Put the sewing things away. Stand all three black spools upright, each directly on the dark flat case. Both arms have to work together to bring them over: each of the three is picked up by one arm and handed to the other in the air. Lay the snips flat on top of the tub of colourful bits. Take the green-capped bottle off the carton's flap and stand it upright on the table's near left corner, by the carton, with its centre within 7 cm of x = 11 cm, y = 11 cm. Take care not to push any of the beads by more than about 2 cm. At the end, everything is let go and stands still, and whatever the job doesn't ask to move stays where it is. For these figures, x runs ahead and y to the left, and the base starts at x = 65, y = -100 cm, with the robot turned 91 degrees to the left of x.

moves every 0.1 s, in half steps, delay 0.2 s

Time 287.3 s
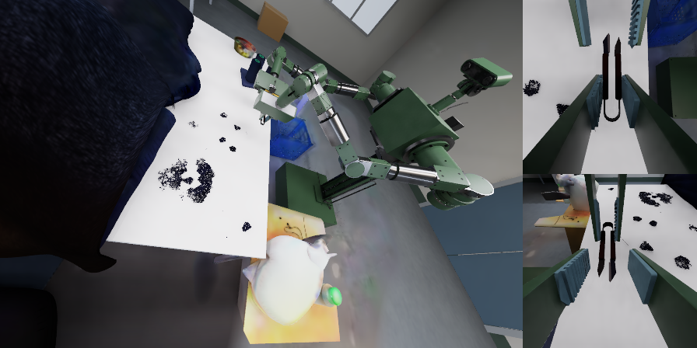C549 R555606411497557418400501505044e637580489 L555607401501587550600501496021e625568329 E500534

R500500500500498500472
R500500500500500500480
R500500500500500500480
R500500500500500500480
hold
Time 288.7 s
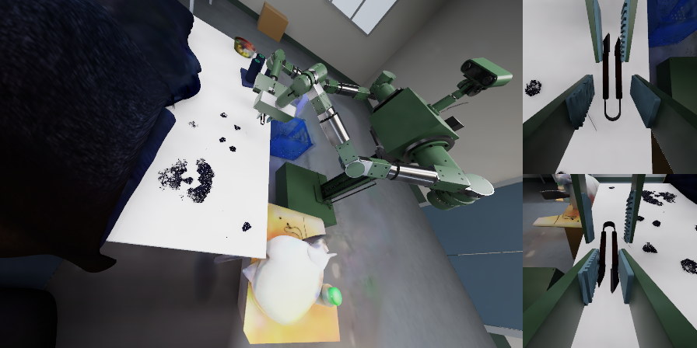C549 R555607408497557418400501504021e637580487 L555607401501587550600501496043e625567329 E500534

L500488494
L499478488
R501490522 L499466482
R502482546 L499458478
R495472578500510500490 L499452466500494500500
R492466598500516500490 L500448454500490500500
R487466613500522500490 L504456442500488500529
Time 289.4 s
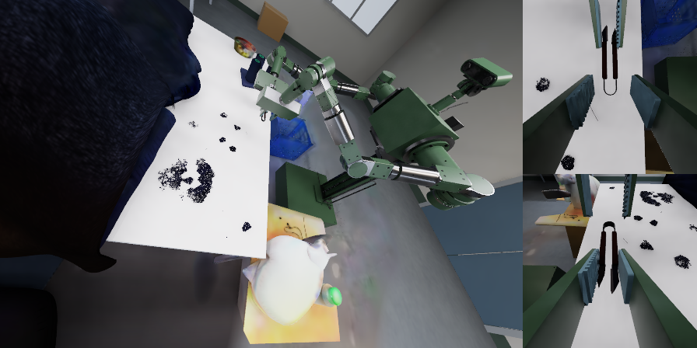C549 R555603417495557418400500506021e638582492 L555598396501587550600501497043e624566325 E500534

R481464617500528500490 L505464436500484500529
R479464619500530502490e520526549 L507478430498478500515
R479464619500530500490e518520545 L509486426498476500500e513544467
R481464617500530500490 L509492424500476500500e515544469
R481460617500528500490 L509492426500474500500
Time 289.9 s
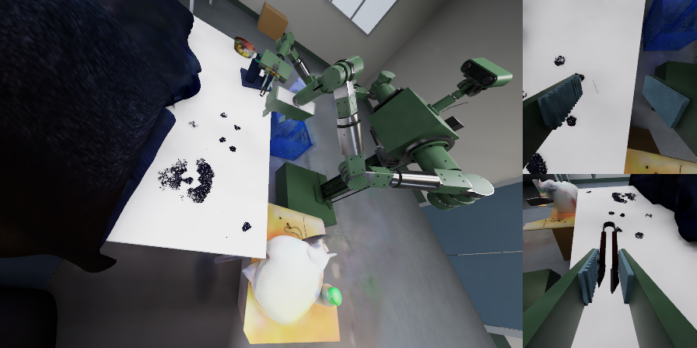C549 R551593446475557422405500530021e642589508 L557588379492587549599501514072e625571315 E500534

R479462617500530500490 L509492426498474500500
R479462617500530500490 L509492426498474498500
R481464619502530500490 L509492424500474498500
R481464621502530502490 L509492424500474500500
R479470621500530502490e510494538 L509492424498474500500
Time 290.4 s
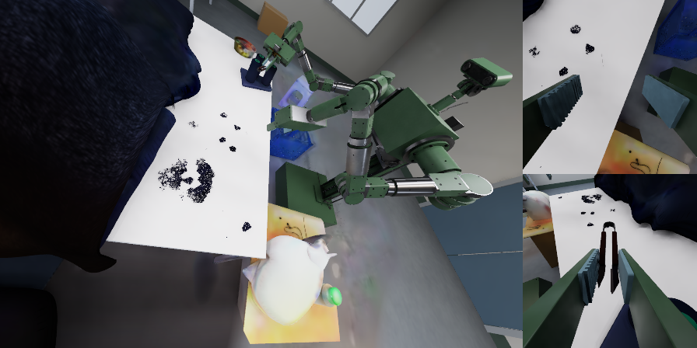C549 R546583477456558431416501554021e645589521 L559586360482587545593500537072e629579306 E500534

R479476623500532500490e509494534 L509492426498476500500
R479486621500532500490 L509490426500476500500
R479492623500532500490 L511490425500474500500
R481502625500532500490 L511490423500474500500e514506445
R481506625500532500490 L509490424498474500500e513502437
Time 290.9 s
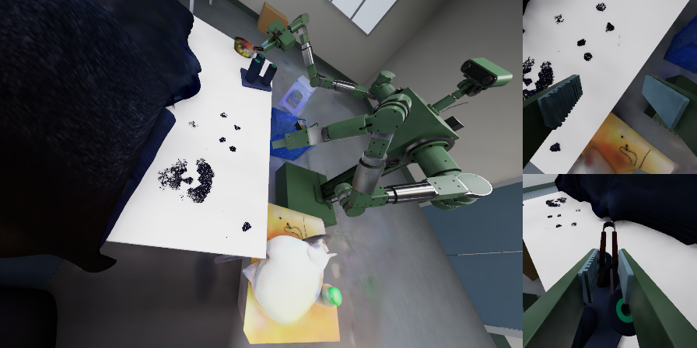C549 R540578509438557447435500576021e649588532 L562583341472587539582501558072e632584297 E500534

R481516623500530500490 L509490422498474500500
R481522621500530500490 L509490426500474500500
R481528621500532500490 L509492426500474498500
R481528621500532500490 L509490426498474498500e515492439
R483528621500530500490 L511490425498474500500e519490431
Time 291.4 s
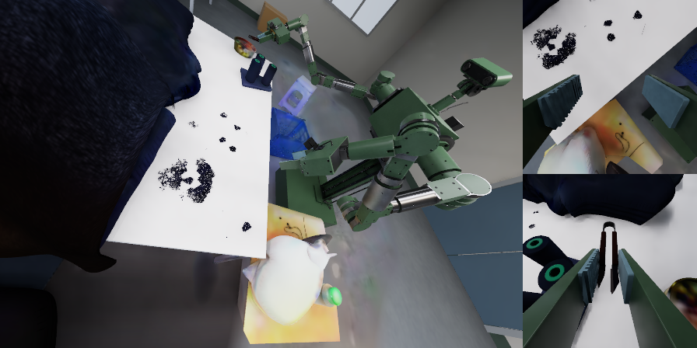C549 R535582541425557467459500591021e653587541 L564580321464588531565500576072e635585285 E500534

R483528621500530500490 L511490421500476500500
R481526621500530500490 L509490426500476500500
R481526621500530500490e497482512 L509490428500476500500
R483524615500530500490e494480510 L507492440500480500500e520486445
R485524607500528500490 L508494448500482498500e521482441
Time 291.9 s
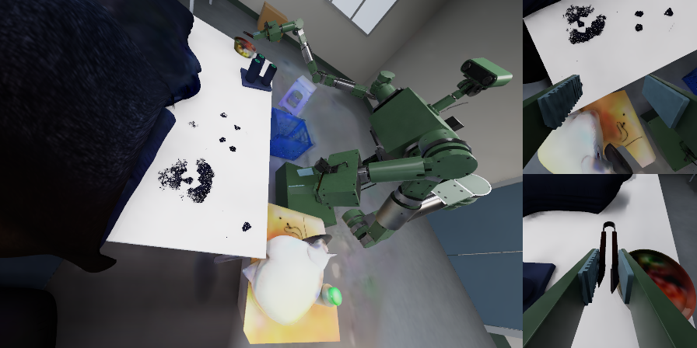C549 R530591573419558489487500599021e656585547 L566578302458588522546500589072e639583273 E500534

R488518583500522500490 L506494460498486498500
R491510560500516500490 L505496470498490500500
R495504530500508500490 L501498486e509492478
R500500510 L500500496e507492482
R500500500
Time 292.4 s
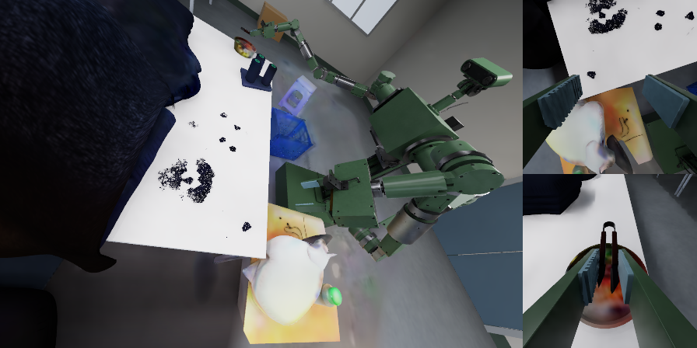C549 R527595592418558503504500600021e655581550 L568577292456588516536500593072e642581264 E500534

hold
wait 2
R500520498 L515502483500502500500
R502540496 L531506467500504500500
R502550496 L551510442500508498500
R502548496 L565514425500510498500e570498415
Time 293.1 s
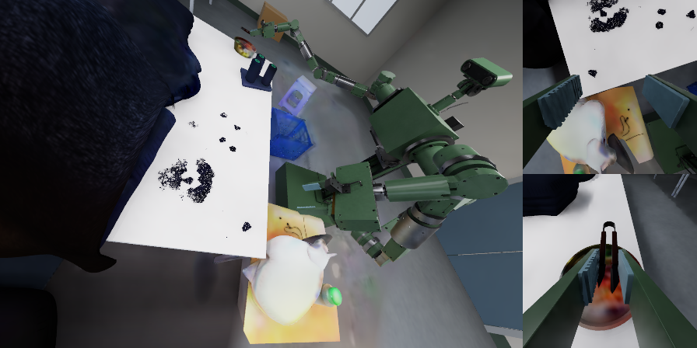C549 R527598593418557504505500600021e656582550 L570577289456588517537500593072e647581258 E500534

R500538496 L572516415498510498500e588494402
R500530498 L578516410498512496500
R500524498 L580516410498512496500
R500524500 L578516410498512498500e597498432
R500514500 L578518412500512498500e601492433
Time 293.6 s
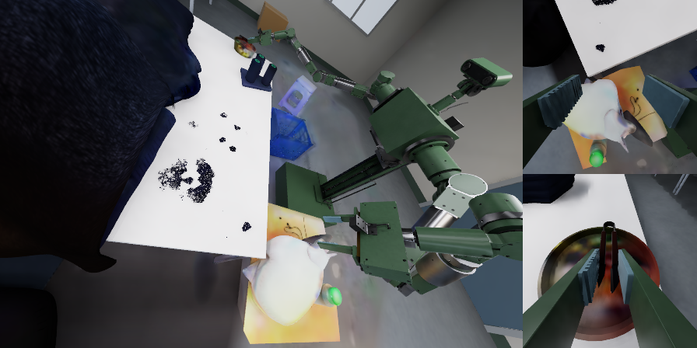C549 R528607592418557504505500600021e657586549 L589581268460589521548500588072e665583241 E500534

R500504498 L580518410498510496500
R500500498500500500519 L582520414498510496500
R500500500500500500519 L582522416500508498500e587508470
R500500500500500500512 L585530426e593518478
L591538432
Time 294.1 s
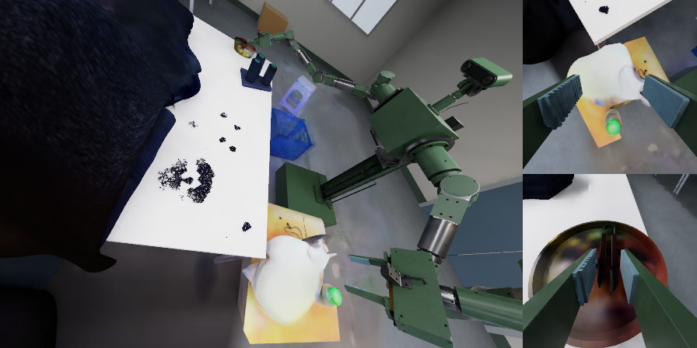C549 R528609592418557504505500600040e658586548 L610585245464590524557500582072e688586231 E500534

L594550446500496500500
L594558458502492502500e587558522
R502480500 L591562472504488502500e597556526
R506458500 L587562482502486502500
R530440499500500500530 L568550491502488502500
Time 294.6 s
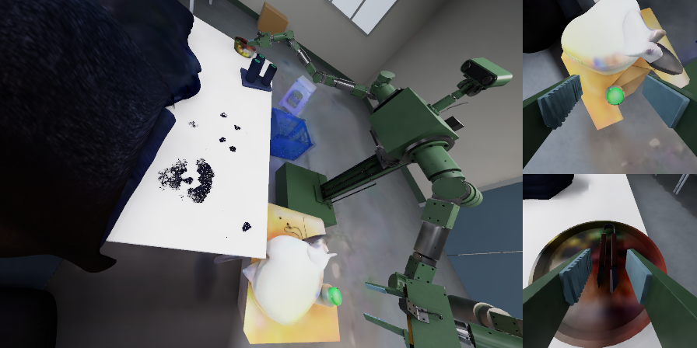C549 R528609592418557504505500600040e658587549 L632596232462589523553501585072e707595232 E500534

R552426500500500500530 L548536494502492502500e569522519
R566432499502500500515 L524518497e562494497
R572440499e528524511 L510508500
R558456500e520516507 L500500500
R542468500 Le525480487
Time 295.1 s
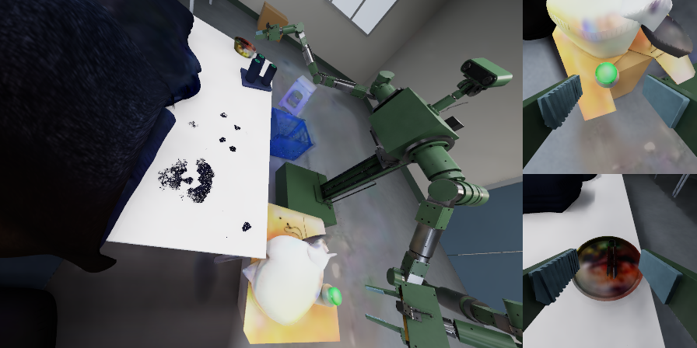C549 R538592590418557504504500600070e661589551 L645606230459588522547500589072e724603238 E500534

R522486499 Le525482487
R506496502
hold
hold
hold
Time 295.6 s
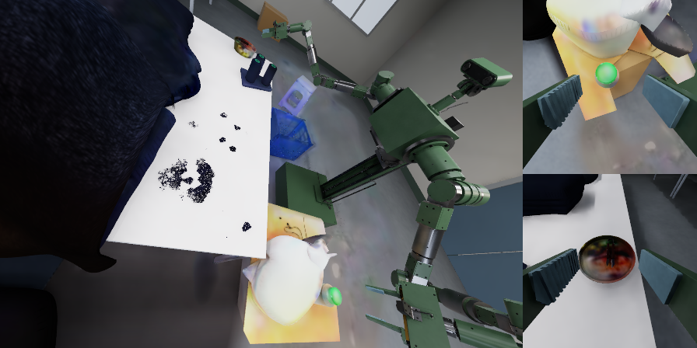C549 R545586590418557504505500600070e665591553 L645605230459589522547500588072e727601236 E500534

hold
hold
hold
hold
hold
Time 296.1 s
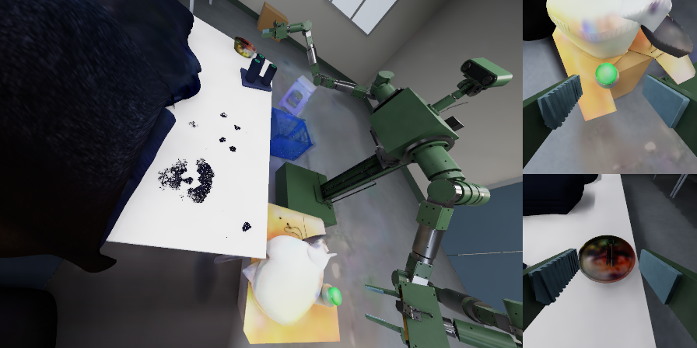C549 R545586590418557504505500600070e665591553 L645605230459588522547500588072e727602237 E500534

L492520498
L486540499
L480560499
L474572499
L476564503
L480550505
L482544507
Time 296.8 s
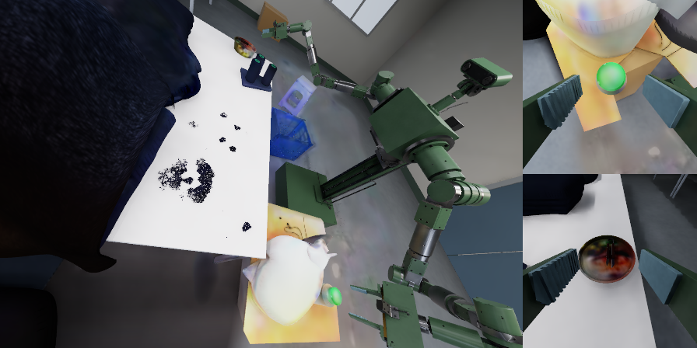C549 R545586590418557504505500600070e665591553 L639619230458588521547501588072e729605240 E500534

L482542509
L482538509
L482536509
L490520504
L498506502
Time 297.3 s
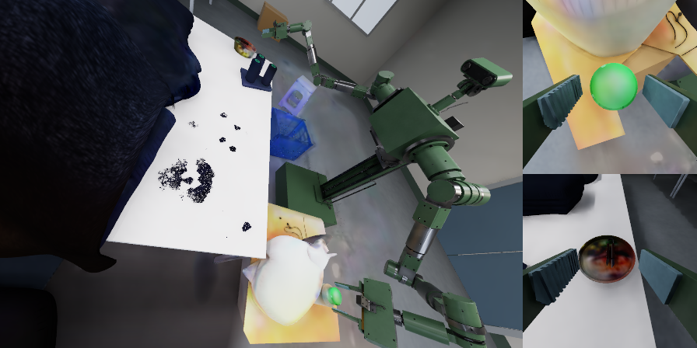C549 R545586590418557504505500600070e665591553 L635629232459588522547500588072e730608243 E500534

hold
hold
L500500500500500498460
L500500500500500498460
L500498500500500500460
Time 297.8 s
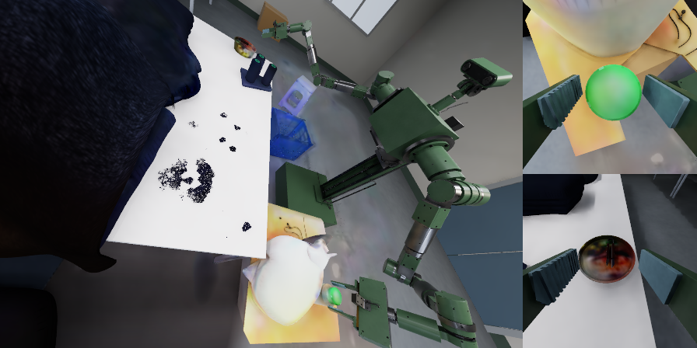C549 R545586590418557504505500600070e665591553 L634631232459588522547500588057e730609244 E500534

L500500500500500500460
L500500500500500500460
L500500500500500500460
L502476498
L504452498
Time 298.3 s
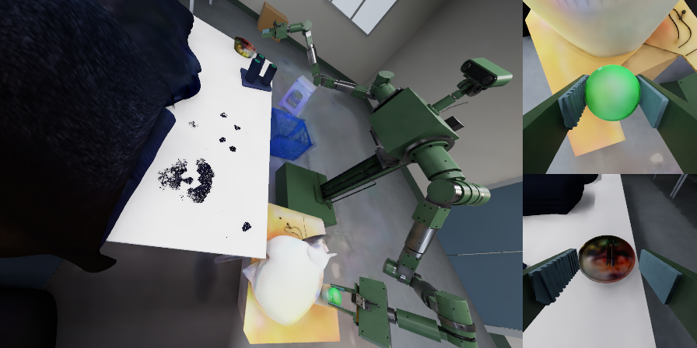C549 R545586590418557504505500600070e665591553 L634631232459589522547500588051e729608243 E500534

L502426498500506500490
L502412498500512500490
L500390496498520502490
L500378496498524502490
L498372496500526502490
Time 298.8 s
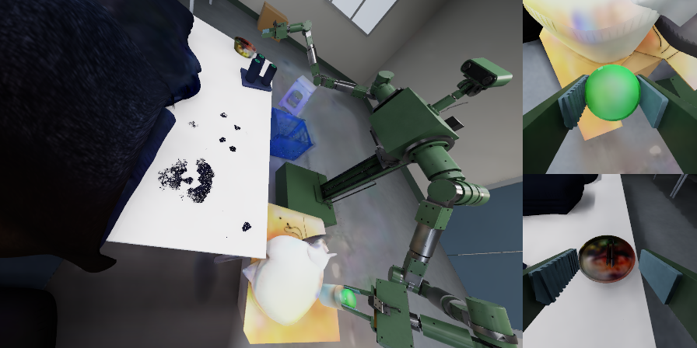C549 R545586590418557504505500600070e665591553 L636612232462589525554499584051e723599235 E500534

L498372498500526500490
L478380511498524500490
L459386524498522502490
L430426543500514502490
L406460556500508500490
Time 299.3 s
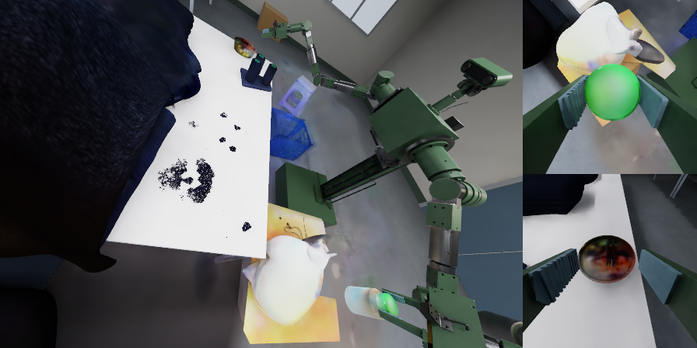C549 R545586590418557504505500600070e665591553 L632581234468589533572500570051e711576222 E500534

L399486564
L397496564
L397502564
L399500562
L399500562
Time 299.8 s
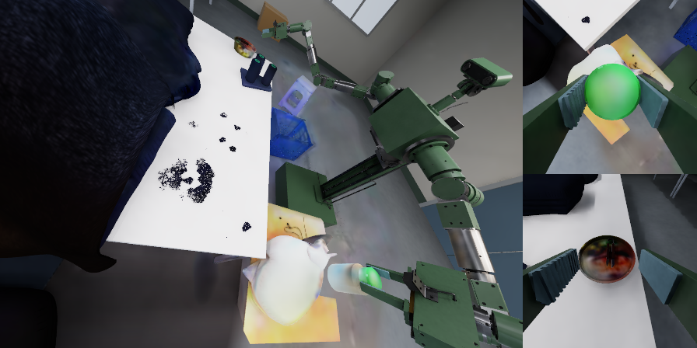C549 R545586590418557504505500600069e665591553 L605577251470588535574499567051e701543217 E500534

L398500558
L397510564
L399514566
L399518568
L397522568498498500490
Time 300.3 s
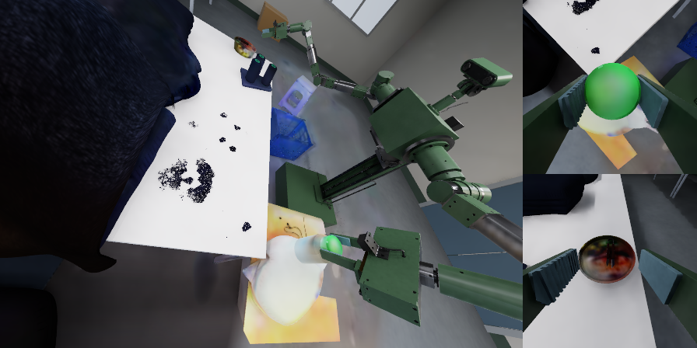C549 R545586590418557504505500600069e665591553 L578577267469588535574499568051e682500229 E500534

L401534566500496500490
L403540566500496498490
L405552564500494498490
L406560562500494500490
L420560553500494498490
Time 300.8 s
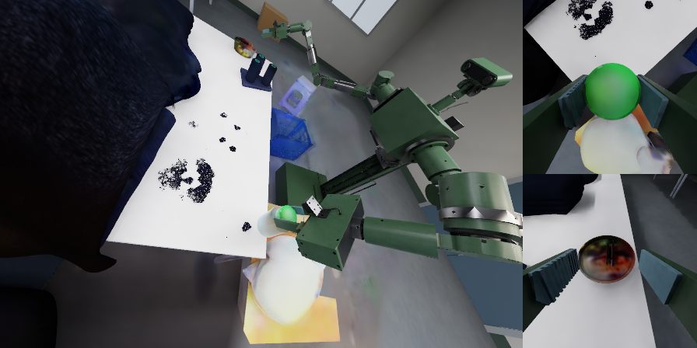C549 R545586590418557504505500600069e665591553 L551585284467589533571500571051e655500248 E500534

L430554549498494498490
L453546534
L475538519e475538515
L488534509500498500490e488532501
L496534504
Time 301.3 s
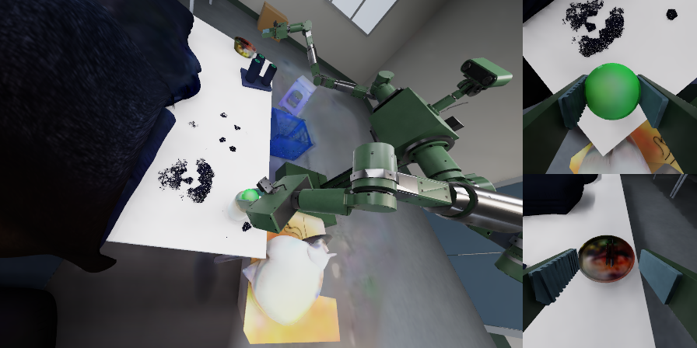C549 R546586591418557504505500600069e665591553 L536597294467589531568500573051e639508261 E500534

L498520500
L500506500
hold
hold
hold
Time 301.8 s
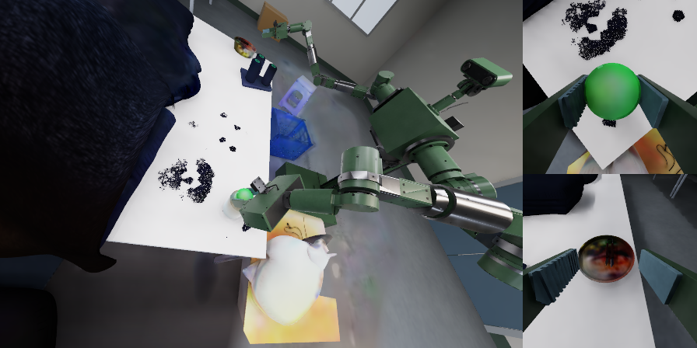C549 R546586591418557504505500600069e665591553 L534600295465588531567501574051e638512261 E500534

hold
hold
L502502500500500500523
L500502500500500500523
L502504498500502498517
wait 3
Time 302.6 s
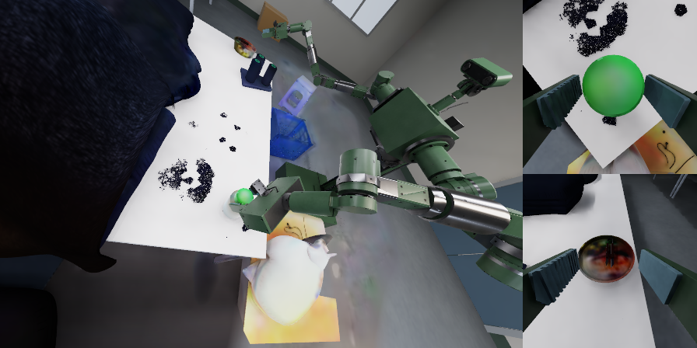C549 R545586591418557504505500600069e665591553 L535601294466589531568500574073e638512261 E500534

L506482494
L513466487
L521442481
L527426473
L529418471
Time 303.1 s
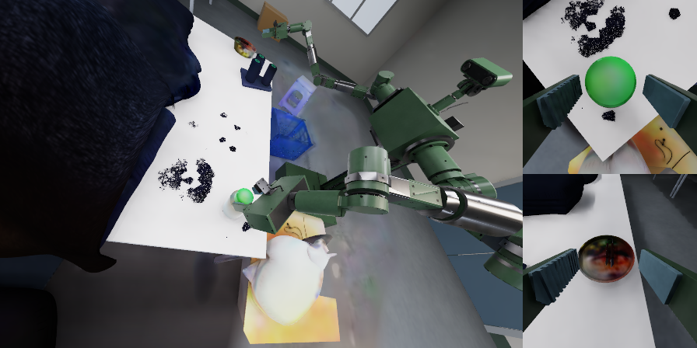C549 R546586591418557504505500600069e665591553 L537595293467589531568500573073e641509259 E500534

L529420471
L521436477
L515454483
L508476492e513498485
L502492498e506504490
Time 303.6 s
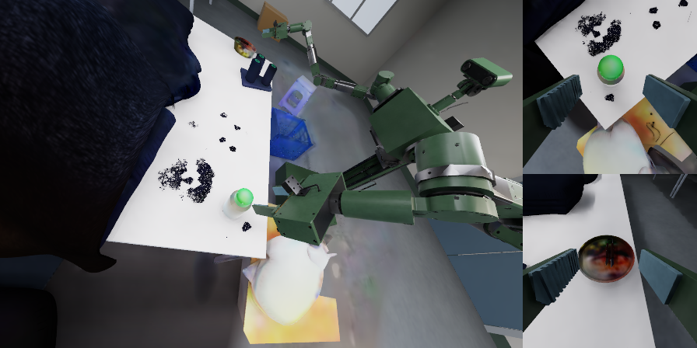C549 R546586591418557504505500600069e665591553 L544578287466589531568500573073e649501254 E500534

hold
hold
hold
hold
hold
